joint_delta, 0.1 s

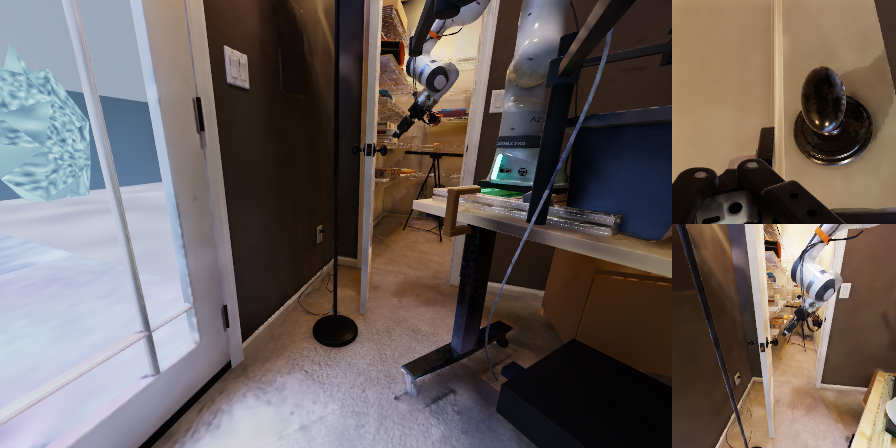R joints 37 -2 -33 -146 89 161 -115, 526 50 955, 51 39 -76, -61 79 0, 69. Camera -504 904 903, 85 -44 -28, -46 -89 0

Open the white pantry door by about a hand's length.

R506557503532570479456501
